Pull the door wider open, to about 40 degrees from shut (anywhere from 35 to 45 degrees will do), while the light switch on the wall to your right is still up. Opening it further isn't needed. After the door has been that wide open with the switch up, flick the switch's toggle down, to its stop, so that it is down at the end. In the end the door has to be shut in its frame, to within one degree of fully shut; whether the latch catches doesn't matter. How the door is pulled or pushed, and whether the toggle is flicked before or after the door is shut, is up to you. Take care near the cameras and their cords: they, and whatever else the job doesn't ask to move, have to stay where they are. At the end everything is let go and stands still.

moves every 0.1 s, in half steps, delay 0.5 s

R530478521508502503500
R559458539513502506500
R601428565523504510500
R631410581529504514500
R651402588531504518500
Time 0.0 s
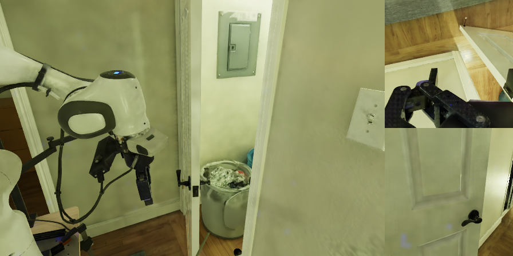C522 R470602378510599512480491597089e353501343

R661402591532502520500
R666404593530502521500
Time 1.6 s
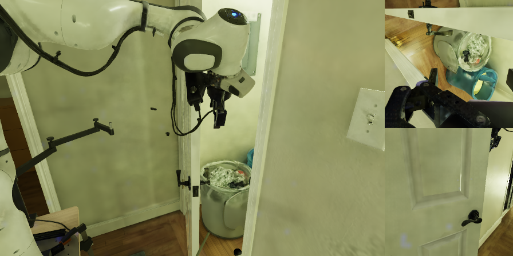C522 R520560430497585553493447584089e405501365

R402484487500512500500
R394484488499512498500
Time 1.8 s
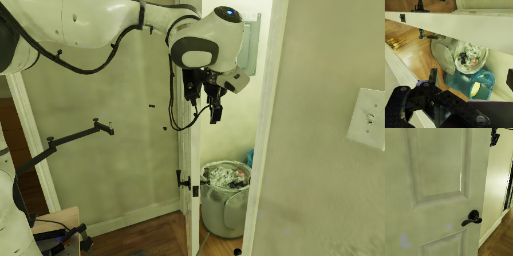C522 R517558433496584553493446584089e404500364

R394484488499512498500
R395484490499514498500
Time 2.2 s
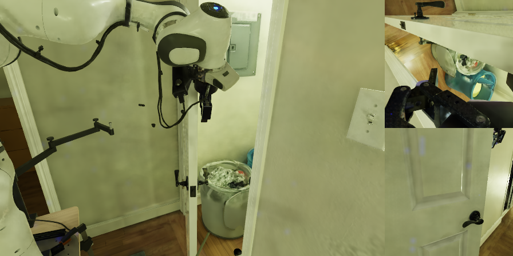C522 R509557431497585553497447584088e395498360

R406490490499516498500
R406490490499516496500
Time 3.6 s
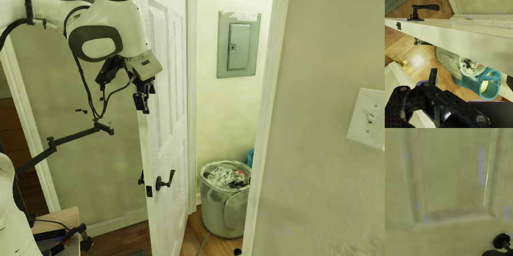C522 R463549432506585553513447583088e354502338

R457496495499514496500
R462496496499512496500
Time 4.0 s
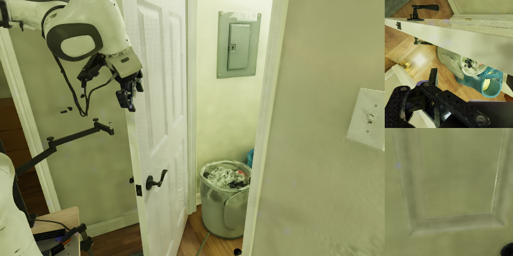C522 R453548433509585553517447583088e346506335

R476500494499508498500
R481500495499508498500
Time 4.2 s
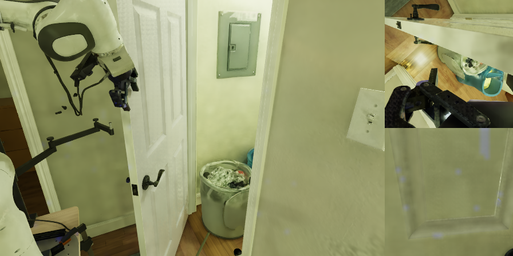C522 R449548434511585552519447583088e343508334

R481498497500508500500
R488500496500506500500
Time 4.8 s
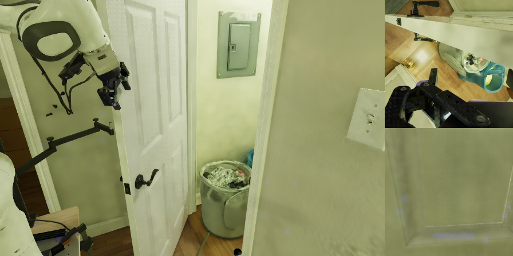C522 R443547434514585552521447582088e337512331

hold
hold
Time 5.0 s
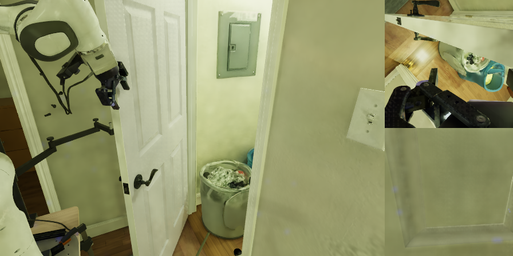C522 R442547434514585552521447582088e337512331

hold
hold
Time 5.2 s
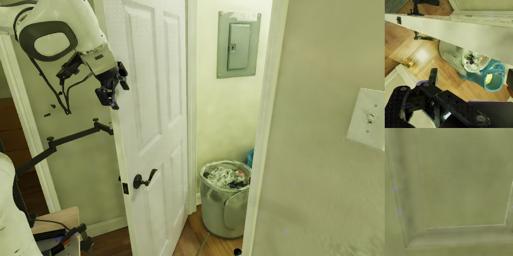C522 R442547434514585552521447582088e336512331

hold
hold
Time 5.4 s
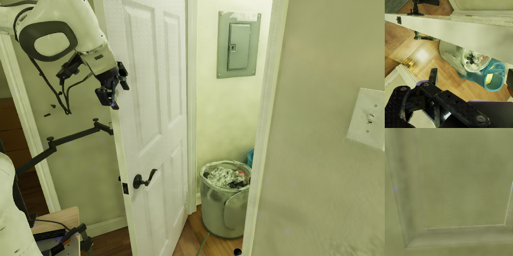C522 R442547434514585551522447582088e336512331

hold
hold
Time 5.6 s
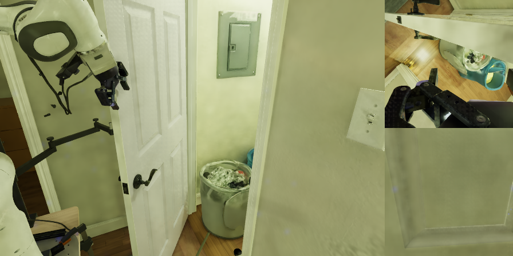C522 R442547434515585551523447582088e336513332

R492502462499502496500
R484504427497506493500
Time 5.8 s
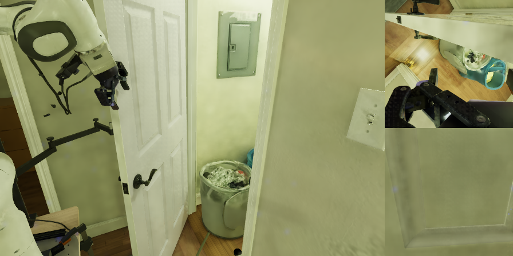C522 R442547434515584551523446581088e335513332

R459506402497510486500
R435506390494512481500
R403506429495512476500
R379506466494514474500
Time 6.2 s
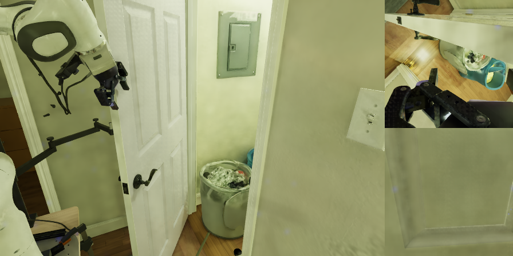C522 R442547433515585551523447581088e334514332

R377508510493518472500
R384508538493518471500
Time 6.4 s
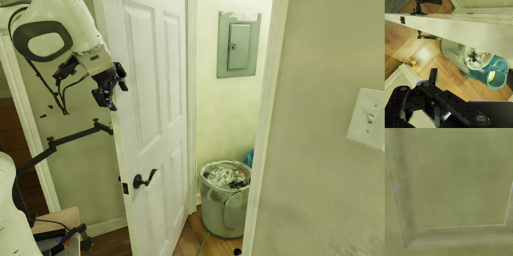C522 R440547428517585550525447581088e330517331

R430504568496516474500
R476502591498512479500
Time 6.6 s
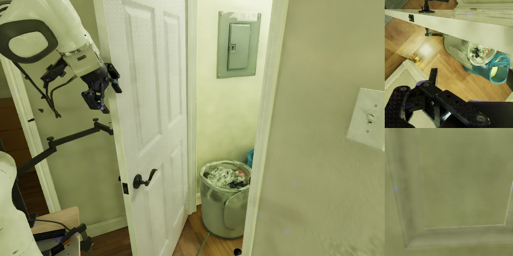C522 R434547422521585549524447581088e323525328

R523498592500508485500
R554494586500506489500
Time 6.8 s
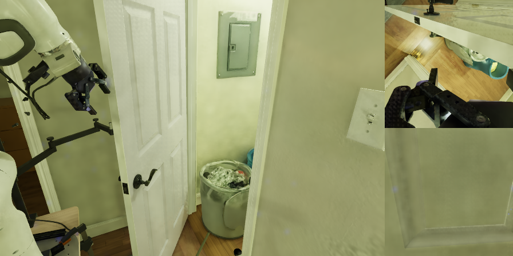C522 R425547422528584546524448582088e316535326

R572490557
R578484534
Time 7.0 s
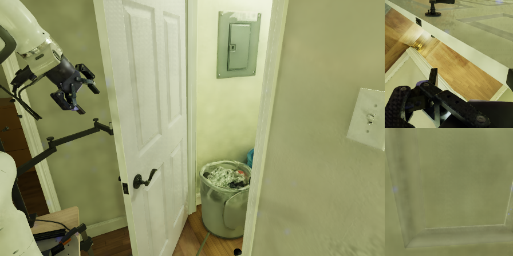C522 R416548426537583542524448582088e311543326

R582482517503500501500
R586480505504498500500
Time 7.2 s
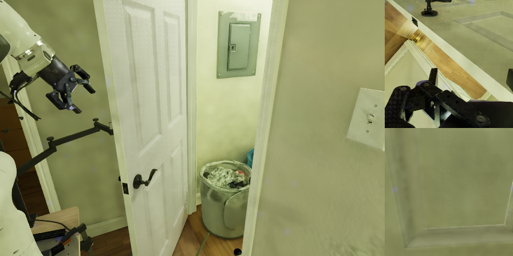C522 R415549432543581540524447581088e309545328

R602480496508498499500
R627480489509500496500
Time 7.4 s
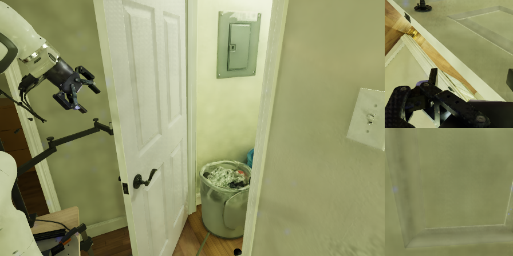C522 R419550436546580539525447581088e310542332

R644484484509500496500
R655490484509502496500
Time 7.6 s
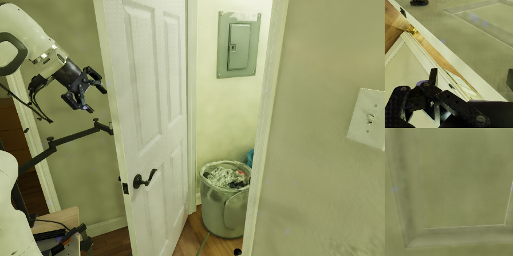C522 R425551437546580538527447580088e311538335

R658494487509502496500
R659496493509502496500
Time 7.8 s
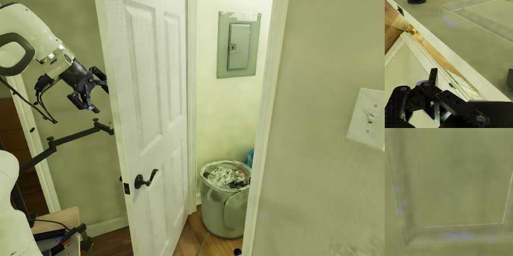C522 R430550436546580539528446579089e312534337

R655494501507502497500
R654490510509500496500
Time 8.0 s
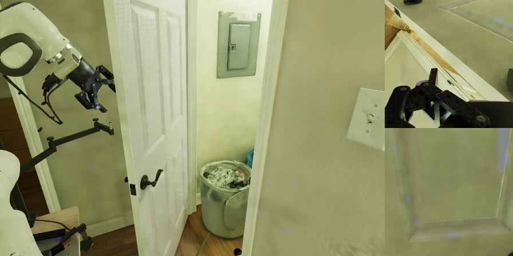C522 R438549434547579540529443577089e315530340

R655486516509500496500
R656486520509500496500
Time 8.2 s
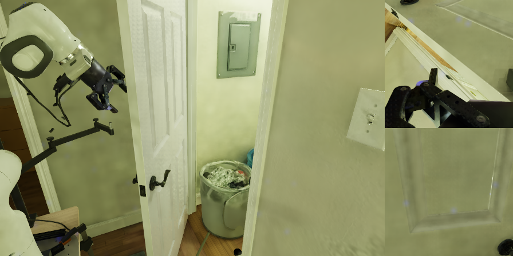C522 R449549432549577541531441575089e318524343

R660488523509500496500
R663488526509500496500
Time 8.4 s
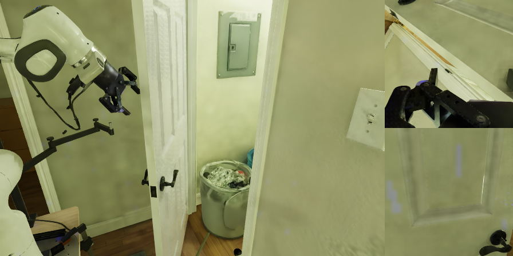C522 R460550430550576541532439573089e324518346

R664488529509500496500
R666490533509502496500
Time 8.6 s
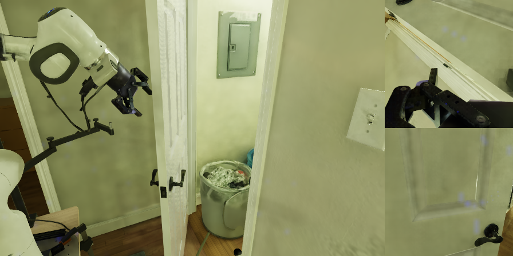C522 R469551429551575542533438571089e330512349

R661490537509502496500
R657490539509502494500
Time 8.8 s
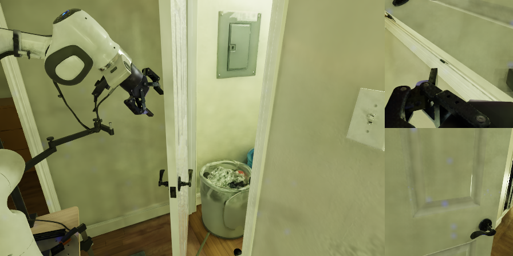C522 R479550429552574542535436569089e338507352

R652490541509500494500
R645490541508500493500
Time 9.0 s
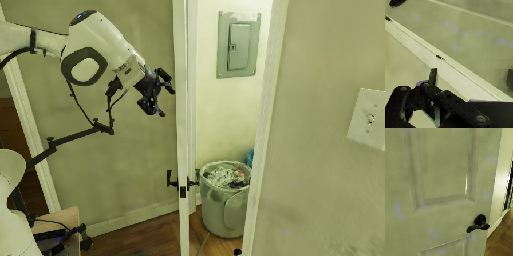C522 R489550430553573543536434566089e347502355

R639492542508500493500
R634492544506500493500
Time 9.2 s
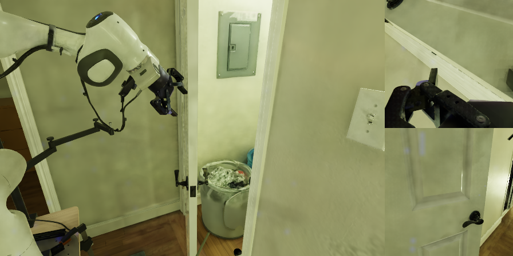C522 R499551431554572544538433564089e357499357

R627492542505500491500
R622492542503500492500
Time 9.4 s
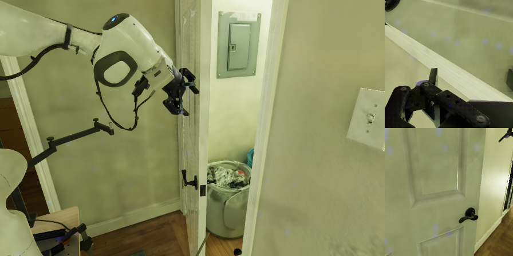C522 R509551433555571544539431561089e366497359

R614494543503502492500
R610494545504502494500
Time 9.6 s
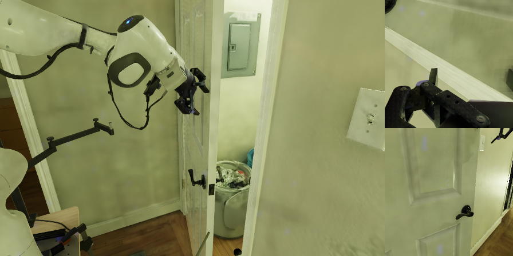C522 R517550435556569545540430559089e374496361

R602494546504504494500
R597494543506504493500
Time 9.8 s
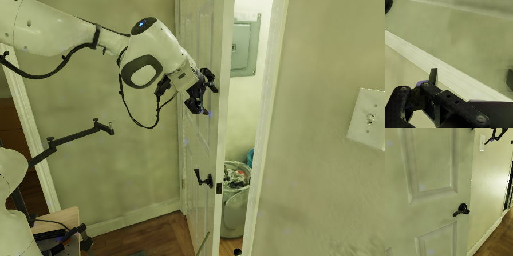C522 R525550437556568546540428558089e382496362

R590494542506502493500
R583494542504502494500
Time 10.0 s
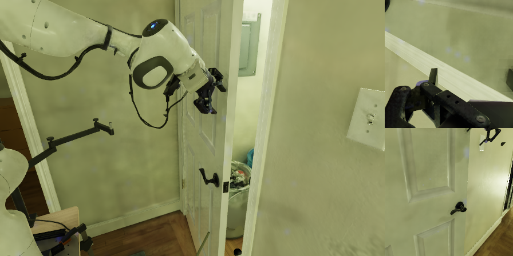C522 R532551438557568547539428557089e389497364

R576492541502502495500
R572492540502500493500
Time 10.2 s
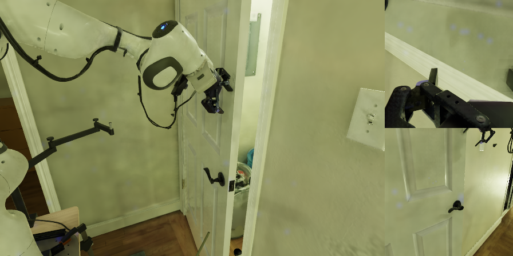C522 R538551440558567547540427555089e395498365

R563494540502500493500
R559496539
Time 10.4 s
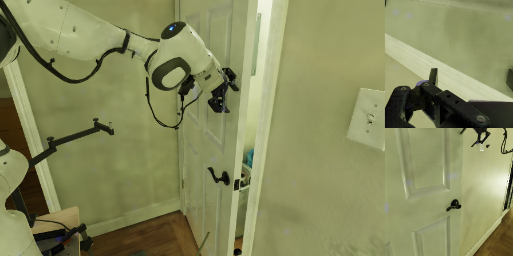C522 R543551442558566547541426554089e400499365

R552496538
R549496537
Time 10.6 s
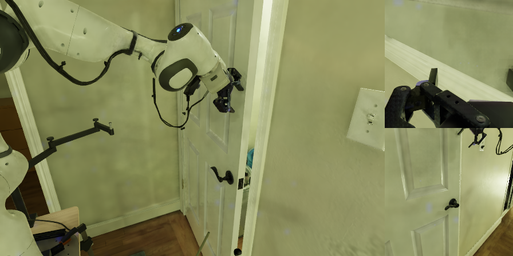C522 R547551443559566547541426553089e404501366

R536496531
R528496528
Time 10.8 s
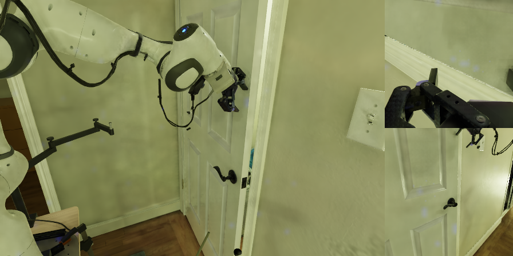C522 R551550444559565547541425552089e408502367

R522496523
R518498523
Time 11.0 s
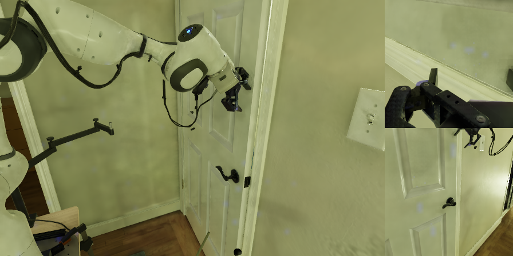C522 R555550446560565547541425551089e411504367

R515498522
R513498521
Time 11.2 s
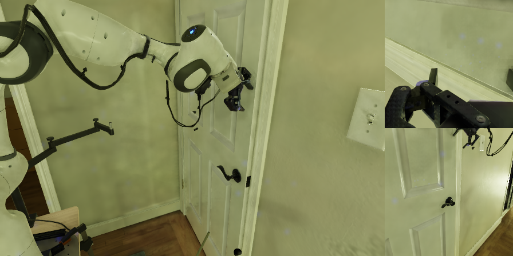C522 R556550446560564547541424551089e412504368

R512498519
R510500513
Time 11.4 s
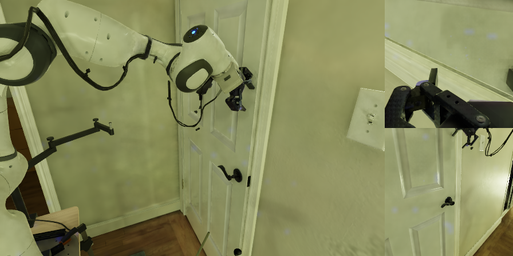C522 R557550447560564548541424551089e413505368

R507500506
R504500500
